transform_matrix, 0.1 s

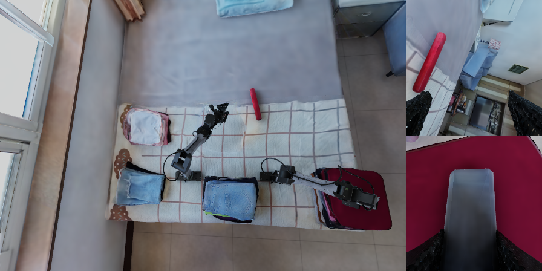R -107 -650 308, -19 -60 -78, -95 31 -1, 54. L 445 11 235, 72 -66 -24, 31 -1 95, 93. Camera 3 -7 1459, 21 14 -97, 1 -99 -14
right matrix: -0.243 -0.951 -0.189 -0.107 -0.740 0.308 -0.598 -0.650 0.627 -0.005 -0.779 0.308; gripper: 0.054
left matrix: 0.626 0.305 0.717 0.445 0.755 -0.008 -0.656 0.011 -0.195 0.952 -0.235 0.235; gripper: 0.093

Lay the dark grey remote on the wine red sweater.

right matrix: -0.225 -0.957 -0.184 -0.108 -0.745 0.290 -0.600 -0.658 0.628 0.002 -0.778 0.298; gripper: 0.013
left matrix: 0.626 0.305 0.717 0.445 0.755 -0.008 -0.656 0.011 -0.194 0.952 -0.235 0.236
